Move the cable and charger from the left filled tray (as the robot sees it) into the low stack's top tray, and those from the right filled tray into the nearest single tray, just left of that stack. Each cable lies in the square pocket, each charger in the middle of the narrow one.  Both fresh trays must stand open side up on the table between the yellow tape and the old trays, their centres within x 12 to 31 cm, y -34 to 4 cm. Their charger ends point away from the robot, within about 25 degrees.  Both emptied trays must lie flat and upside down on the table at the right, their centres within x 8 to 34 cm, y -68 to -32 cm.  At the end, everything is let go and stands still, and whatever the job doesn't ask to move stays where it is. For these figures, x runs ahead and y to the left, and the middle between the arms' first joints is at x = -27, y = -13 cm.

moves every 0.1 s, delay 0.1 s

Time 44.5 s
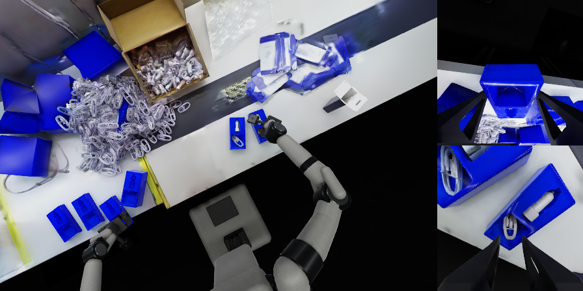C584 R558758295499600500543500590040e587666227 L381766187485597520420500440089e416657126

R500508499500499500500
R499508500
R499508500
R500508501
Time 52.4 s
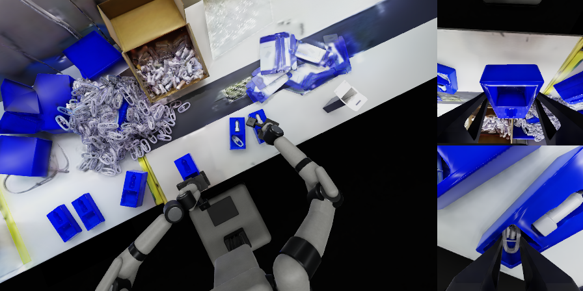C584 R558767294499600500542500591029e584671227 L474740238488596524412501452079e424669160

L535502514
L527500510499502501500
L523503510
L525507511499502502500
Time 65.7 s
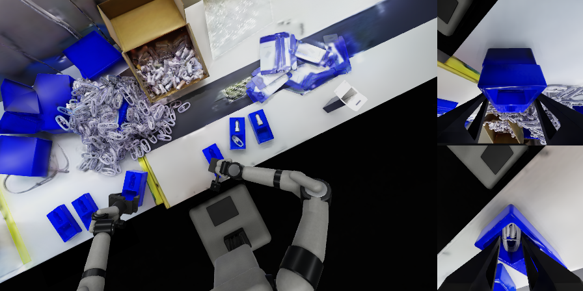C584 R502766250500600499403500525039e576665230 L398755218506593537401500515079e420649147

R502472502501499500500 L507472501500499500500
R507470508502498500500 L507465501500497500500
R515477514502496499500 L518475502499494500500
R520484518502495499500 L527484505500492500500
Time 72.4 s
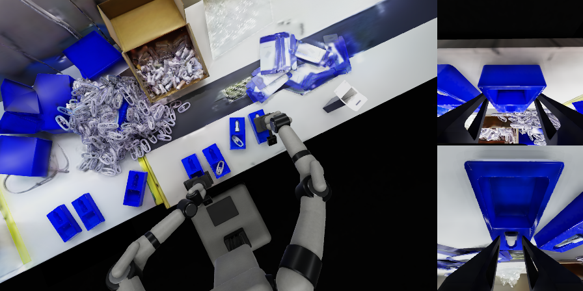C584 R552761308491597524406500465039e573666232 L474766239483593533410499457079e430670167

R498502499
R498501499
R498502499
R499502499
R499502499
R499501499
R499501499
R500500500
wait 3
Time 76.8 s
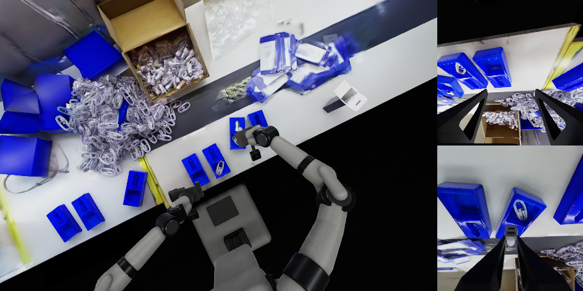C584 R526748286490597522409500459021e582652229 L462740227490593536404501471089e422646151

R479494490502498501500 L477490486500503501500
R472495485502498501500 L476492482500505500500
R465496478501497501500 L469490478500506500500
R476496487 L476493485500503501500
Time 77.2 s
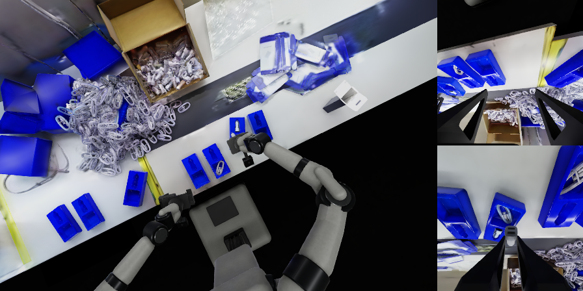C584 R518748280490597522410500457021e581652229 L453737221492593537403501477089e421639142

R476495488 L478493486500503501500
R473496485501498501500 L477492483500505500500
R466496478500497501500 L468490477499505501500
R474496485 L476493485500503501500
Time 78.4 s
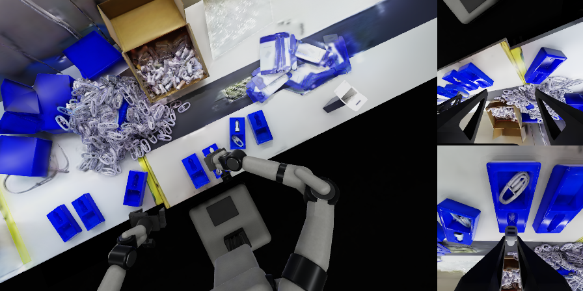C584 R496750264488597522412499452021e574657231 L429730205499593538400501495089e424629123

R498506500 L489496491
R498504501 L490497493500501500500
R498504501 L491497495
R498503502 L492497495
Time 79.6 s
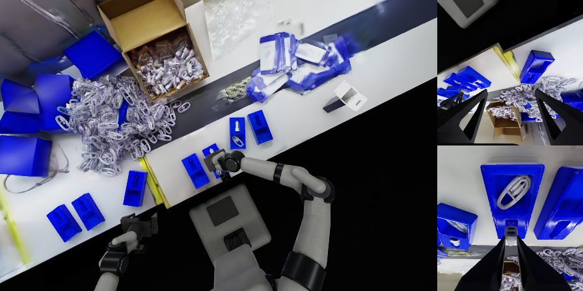C584 R496754264488597522412500453021e573659231 L424729201499593538400500498089e425627120

L498499498
R498499501 L498499499
hold
hold
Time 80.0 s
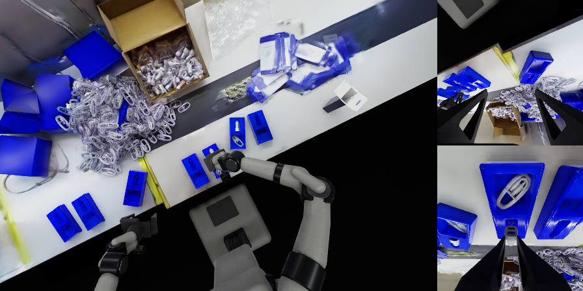C584 R495754264488597522412500453021e573659231 L424729201499593538400500498089e425627119

hold
hold
R501503500
R500505500501499499500
R500506499
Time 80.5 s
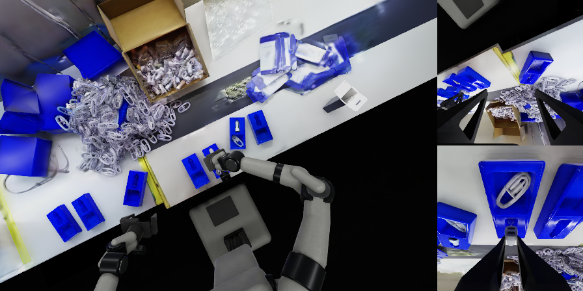C584 R495754265488596523412500452021e572659231 L424729201499593537400500498089e425627119

R499507498
R500508498
R500508499
R500508498
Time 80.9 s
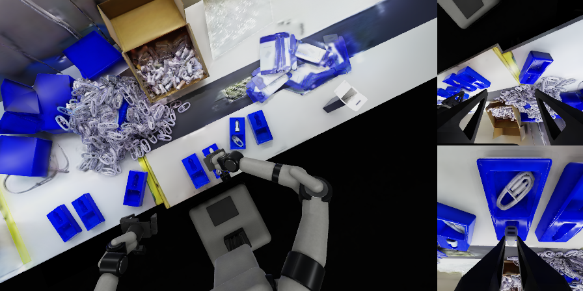C584 R495757264488596523412501452021e572661232 L424729201499593537400500498089e425627119

R500508498
R500507498
R500507498
R500507497
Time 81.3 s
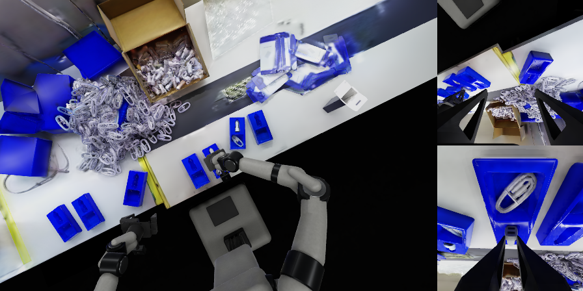C584 R495759264488596523412501452021e571662232 L424729201499593537400500498089e425627119

R500508497
R500505498
R500503499
hold
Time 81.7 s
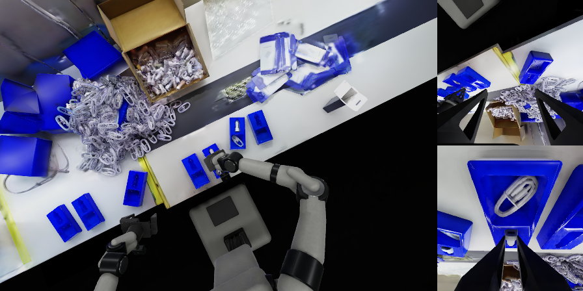C584 R495761264488597523412501452020e571663232 L424729201499593537400500498089e425627119

hold
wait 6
R500500499500500500520
R500500500500500500520
R500500500500500500514
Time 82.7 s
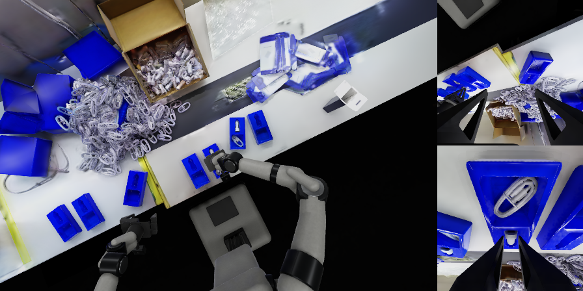C584 R495761264488597523412501452038e571663232 L424729201499593537400500498089e425627119

R500500500
hold
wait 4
R507487504498498499500
R514474510497497498500
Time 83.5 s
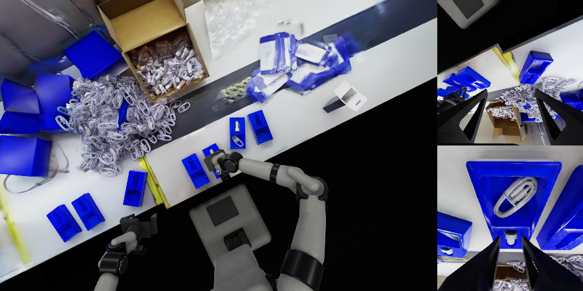C584 R496761262488597521413500450039e571662232 L424729201499593537400500498089e425627119

R523475519496495497500
R529480529496494497500
R531491525495494496500
R532495522495494496500
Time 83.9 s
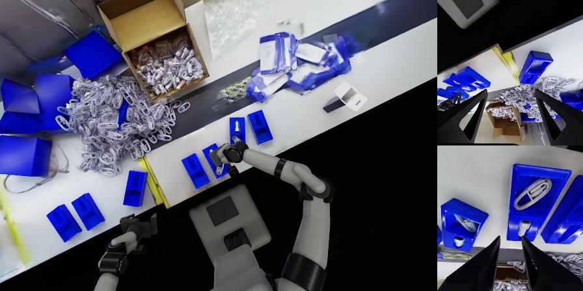C584 R507754271492599512418500442039e571657232 L424729201499593537400500498089e425627119

R530497522494493496500
R528497522495493496500
R523497519495493496500
R520498514495494496500
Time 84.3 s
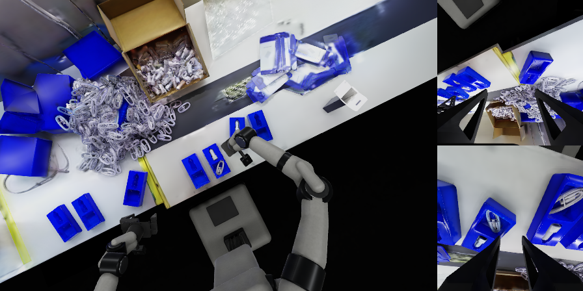C584 R518753279496600505424500435039e569658233 L424729201499593537400500498089e425627119

R517498514496496497500
R513499510497496498500
R509499507498497498500
R505504502
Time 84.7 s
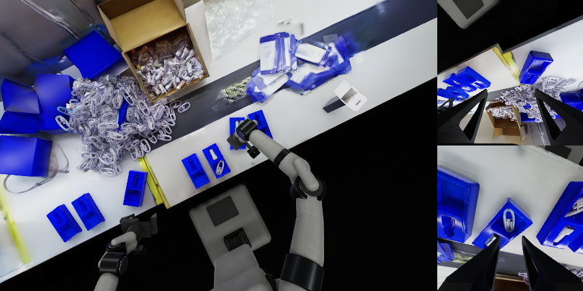C584 R524752284500600502427501431039e565659234 L424729201499593537400500498089e425627119

R501508500
R501509499
R500508500
R500506502
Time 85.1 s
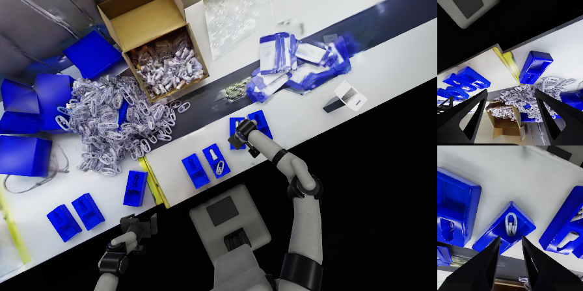C584 R525756284501600501428501431039e564661234 L424729201499593537400500498089e425627119

R499506502
R499506500
R499504500499500500500
R500502501
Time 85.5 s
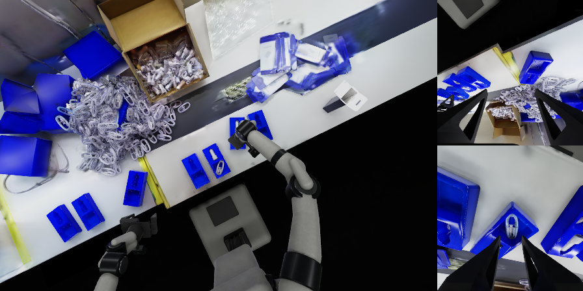C584 R525758284501600500428501431039e563662234 L424729201499593537400500498089e425627119

hold
hold
hold
R499502499500499501500
R499504499
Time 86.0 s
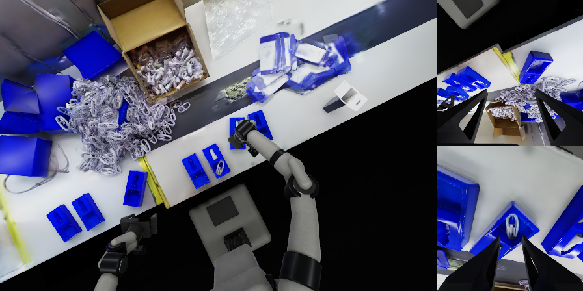C584 R525758285501600500428500430039e562663234 L424729201499593537400500498089e425627119

R499507499
R498505499
R498505499
R499505500
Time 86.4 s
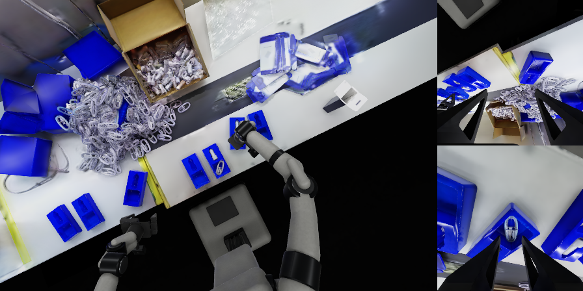C584 R524760284501600500429500430039e562664234 L424729201499593537400500498089e425627119

R500506501
R500504500
R498504501
R498505501
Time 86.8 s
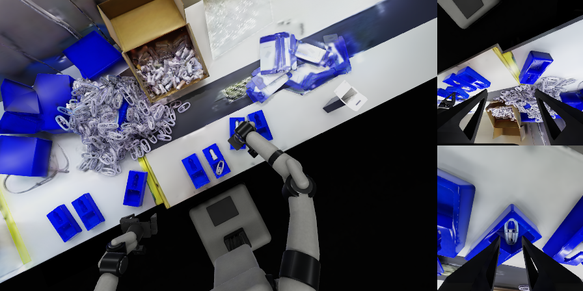C584 R525762284501600500428500430039e561665234 L424729201499593537400500498089e425627119

R498507500
R499505500
R499504501
R499504501
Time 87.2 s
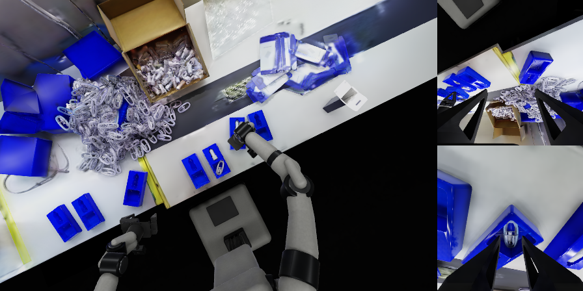C584 R525764284501600500428500430039e560666234 L424729201499593537400500498089e425627119

R499506501
R499505500
R499505500
R498505501
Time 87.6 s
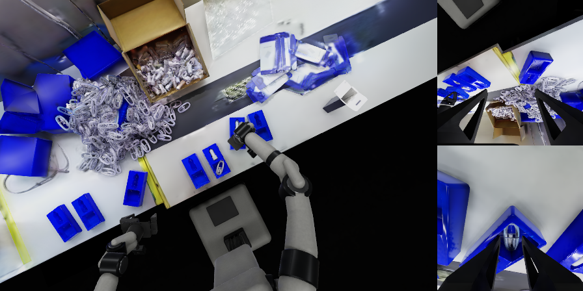C584 R525766284501600500428500430039e559667234 L424729201499593537400500498089e425627119

R498506501
R499504500
hold
hold
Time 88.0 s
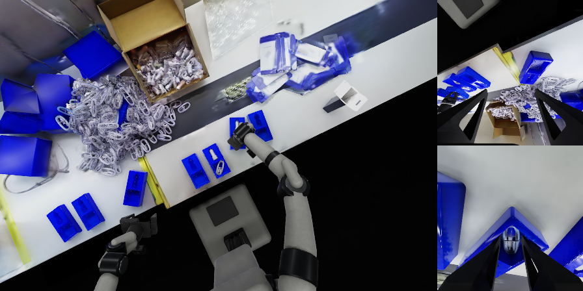C584 R525768284501600500428500430039e558668234 L424729201499593537400500498089e425627119

hold
hold
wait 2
R500500500500499500495
R500500500500499500495
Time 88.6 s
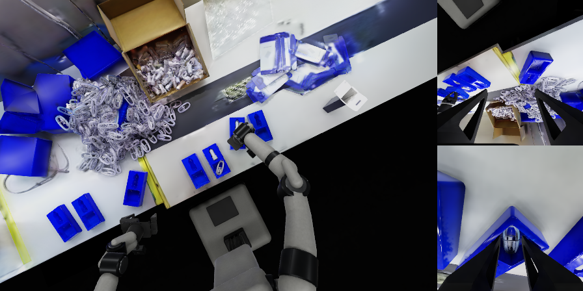C584 R524767284500600500429500430038e558668234 L424729201499593537400500498089e425627119

R500500501500500500492
R500499500500500500492
R500500500500500500492
R500500501500500500492
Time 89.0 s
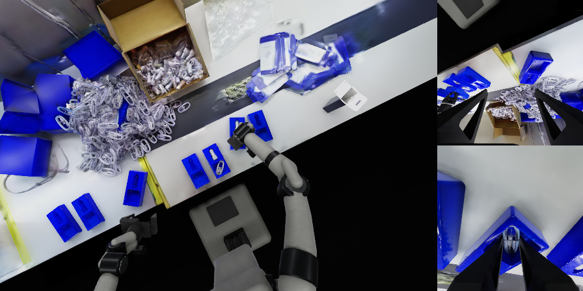C584 R524767284500600500429500430028e558668234 L424729201499593537400500498089e425627119

R500500501500500500492
R500500500500500500495
R500500500500500500506
hold
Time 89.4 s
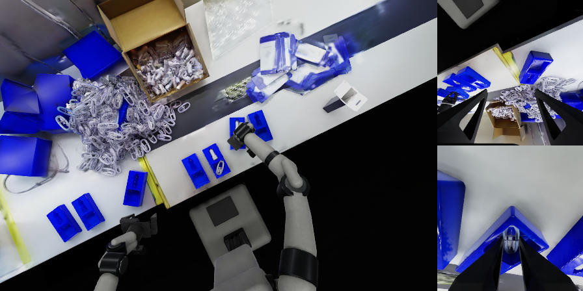C584 R524767284500600500429500430027e559668234 L424729201499593537400500498089e425627119

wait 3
R500490500
R500481500
R500473501
R504470504
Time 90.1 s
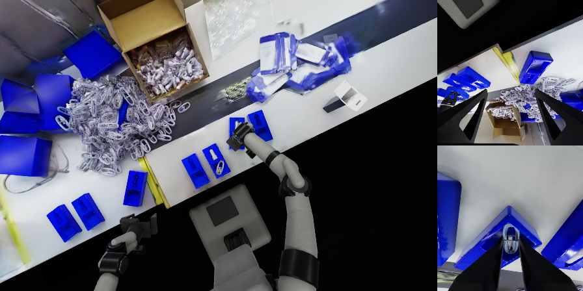C584 R522763283498600499429498430027e560665234 L424729201499593537400500498089e425627119

R492470489501497499500
R478471475500493499500
R472480471500491499500
R474490476501493499500
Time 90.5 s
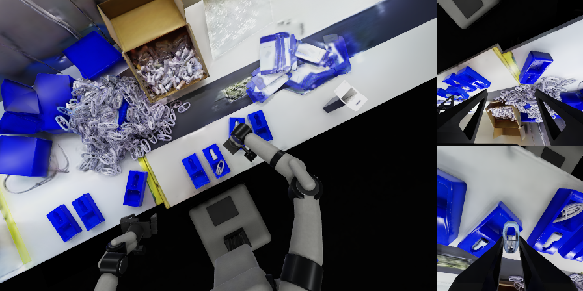C584 R515752276499600499434499425027e564659234 L424729201499593537400500498089e425627119

R477497475500493499500
R485498483500495500500
R481498482500495500500
R478498480501494500500
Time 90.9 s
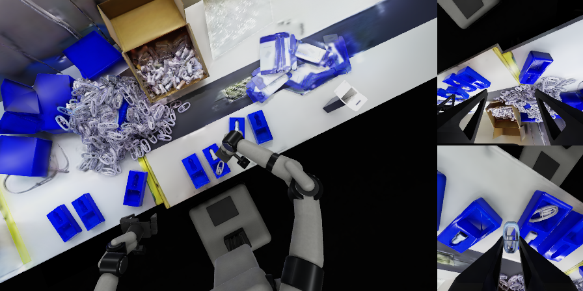C584 R508752268500600500440500420027e562658234 L424729201499593537400500498089e425627119

R471498473500492500500
R479498481500494501500
R481497483500495500500
R478498479501494500500
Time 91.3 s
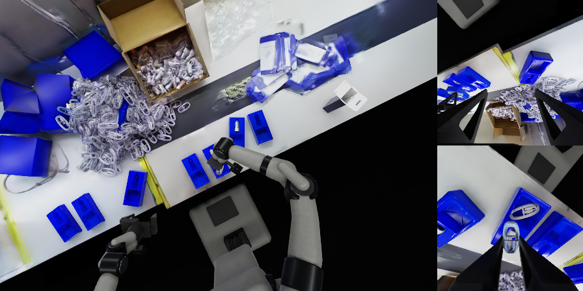C584 R500752260500600499446500416027e559658234 L424729201499593537400500498089e425627119

R472499473500492500500
R478498480500494501500
R481498483500495500500
R479498480501494499500
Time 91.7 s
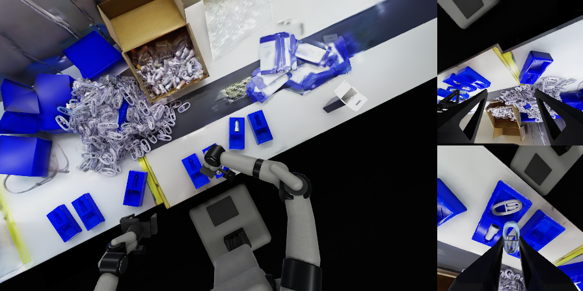C584 R492752253500600499451499413027e555658234 L424729201499593537400500498089e425627119

R472498473500492500500
R480498481500494501500
R483497483500495500500
R483498482501495499500
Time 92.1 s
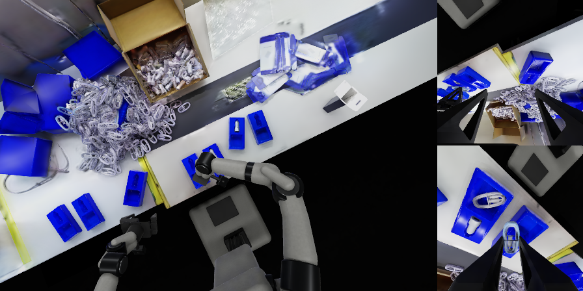C584 R484752245500600499458499409027e550659234 L424729201499593537400500498089e425627119

R480497480500494500500
R482497483500495500500
R489498489500497500500
R494504493
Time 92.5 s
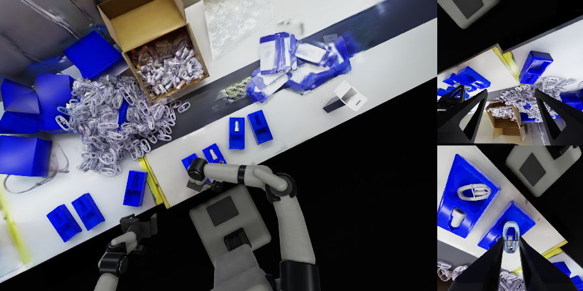C584 R477751237499600499464498407027e546660234 L424729201499593537400500498089e425627119

R498508497
R499509498
R500509498500499499500
R500508498
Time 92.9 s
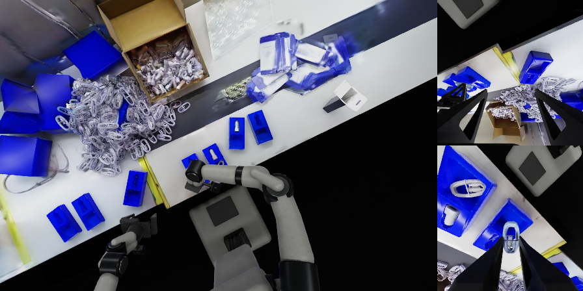C584 R476753238499600500464500407027e544661233 L424729201499593537400500498089e425627119

R500508498
R500508496
R501507497
R501504498
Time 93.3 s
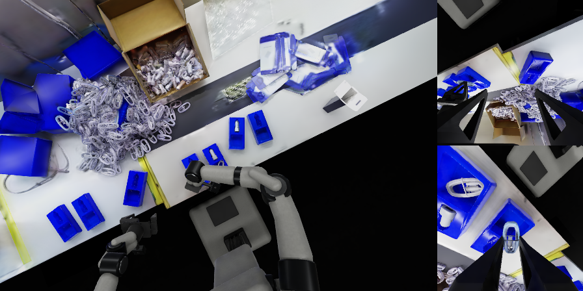C584 R476755237500600500465500406027e543662233 L424729201499593537400500498089e425627119

R500502499
R500502499
R500502498
hold
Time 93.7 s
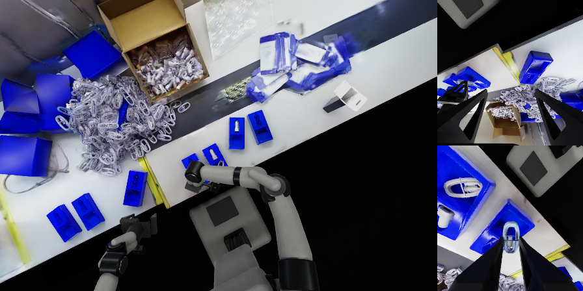C584 R476756237500600500465500406028e543663233 L424729201499593537400500498089e425627119

hold
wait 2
R501502501500498500500
R502504502
R503505502500497500500
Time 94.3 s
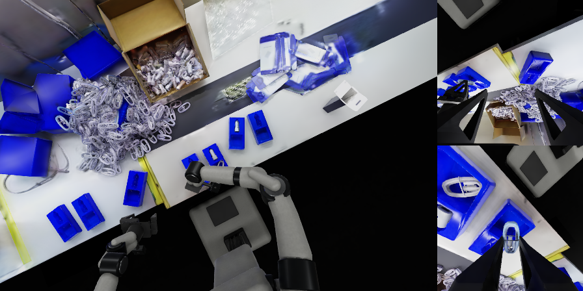C584 R476757237499600500466500406028e543664233 L424729201499593537400500498089e425627119

R503506501
R503506501
R502506500
R501506500
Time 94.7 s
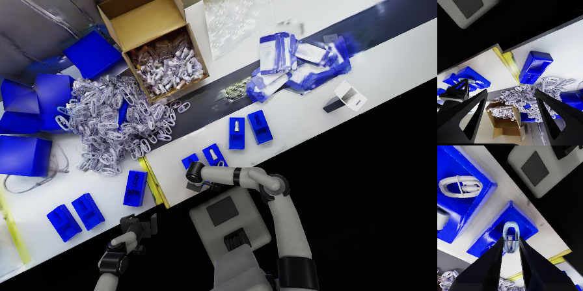C584 R477759238499600500468500405028e543665233 L424729201499593537400500498089e425627119

R500506500
R501506500
R501506500
R500506500
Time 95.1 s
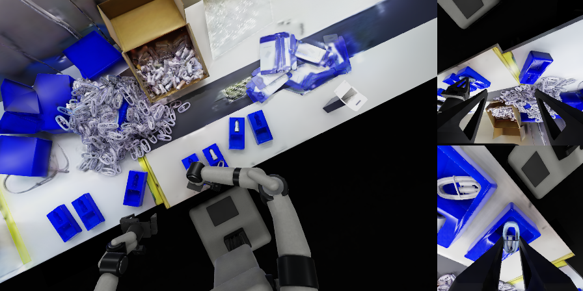C584 R477762238500600500468500405028e543667232 L424729201499593537400500498089e425627119

R499506500
R500506500
R500506500
R500506500
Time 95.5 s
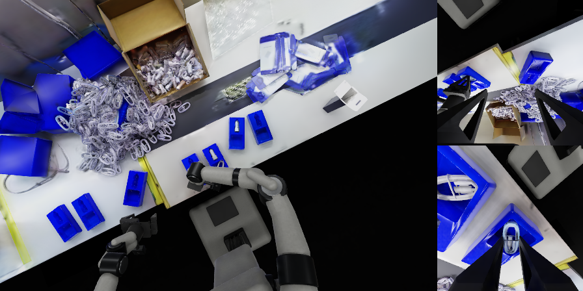C584 R477764238500600500468500405028e542668232 L424729201499593537400500498089e425627119

R500506500
R500506500
R500507499
R500504499
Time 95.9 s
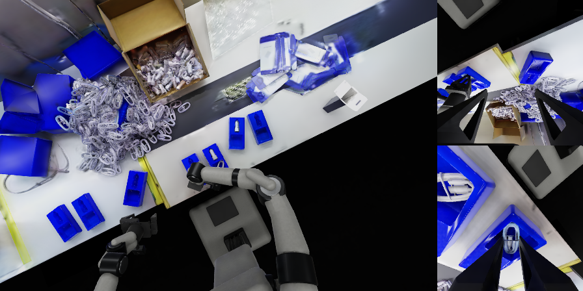C584 R477767238500600500468500405028e542670232 L424729201499593537400500498089e425627119

hold
hold
hold
R500500501500499500514
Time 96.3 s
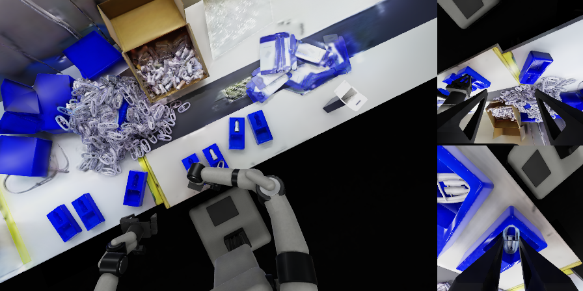C584 R477767238500600500468500405029e541670232 L424729201499593537400500498089e425627119

R500500501500499500513
R501500501500500500509
hold
hold
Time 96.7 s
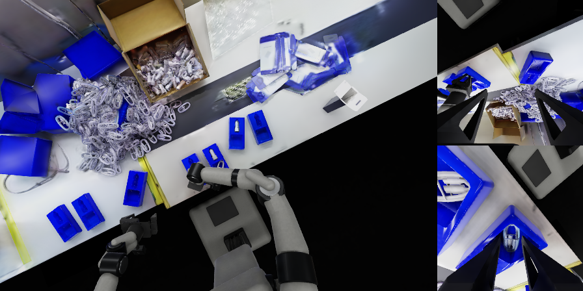C584 R477767237499600499468499405039e542668232 L424729201499593537400500498089e425627119

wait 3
R500488500
R500476500
R505467509501503500500
R512464519502508500500
R522475529502513500500
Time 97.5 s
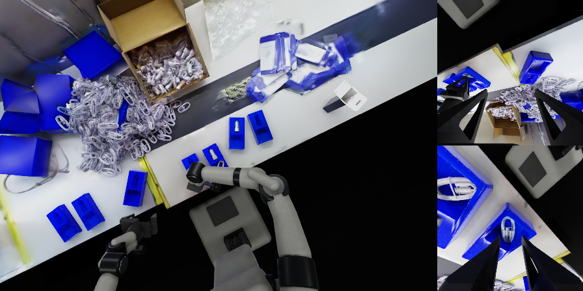C584 R479756239499600498462498407039e546663233 L424729201499593537400500498089e425627119

R524486534502516500500
R520494527502513500500
R519497525501513500500
R520498530502516501500
